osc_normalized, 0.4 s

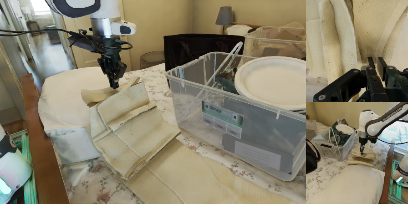R 392 47 256, -2 1 -100, -23 97 1, 12. Camera 185 -547 539, 45 74 -51, 84 -54 -4

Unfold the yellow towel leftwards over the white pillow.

[-0.057, 0.285, 0.046, -0.001, -0.002, -0.015, 1.00]
